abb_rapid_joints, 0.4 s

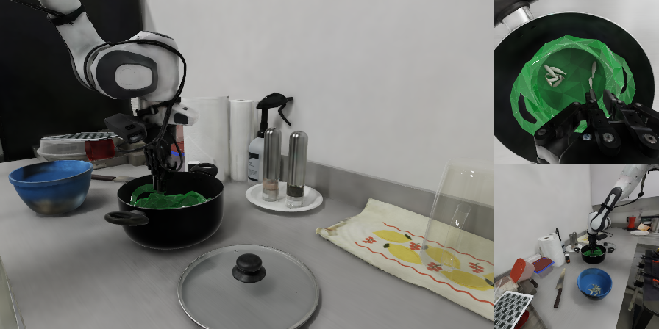R joints -4 31 6 -120 4 151 3, 581 44 99, -1 11 -99, 7 99 11, 19. Camera 239 -596 368, 68 68 -29, 71 -70 2
MoveAbsJ [-3.8,30.6,6.0,-120.1,3.7,151.1,2.6], vmax, fine, tool0;
g_MoveTo 18.9;

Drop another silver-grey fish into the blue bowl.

MoveAbsJ [-3.6,31.0,5.6,-119.2,3.6,151.0,1.7], vmax, fine, tool0;
g_MoveTo 18.3;
